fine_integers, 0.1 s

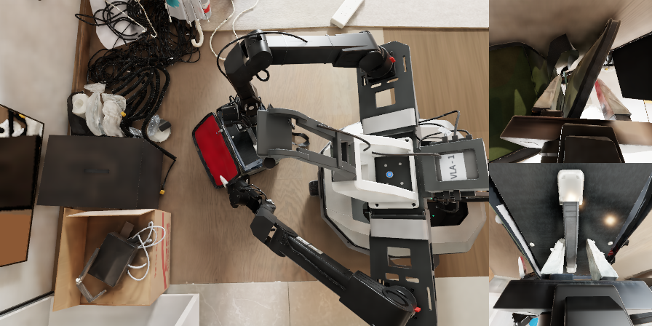R 311 -229 156, -1 -1 -100, -90 -43 1, 36. L 395 -44 75, 56 -61 -56, 82 46 34, 59. Camera 328 113 1193, 0 -18 -98, -100 -1 0
31082,-22899,15564,26471,-16693,-65,3648,39526,-4375,7497,12620,17650,-2339,5947

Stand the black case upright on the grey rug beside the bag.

31506,-21960,15365,26745,-16727,70,0,39526,-4375,7497,12620,17650,-2339,5995
